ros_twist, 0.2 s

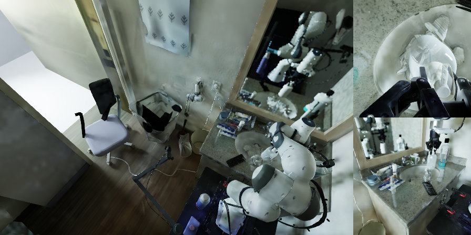R 429 -75 189, -1 4 -100, 31 95 3, 30. Camera -342 254 1229, 51 31 -80, 52 -86 0

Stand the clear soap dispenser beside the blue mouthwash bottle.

twist: {linear: {x: -0.129, y: -0.401, z: -0.020}, angular: {x: -0.03, y: -0.02, z: -0.03}}
gripper: {position: 0.000}
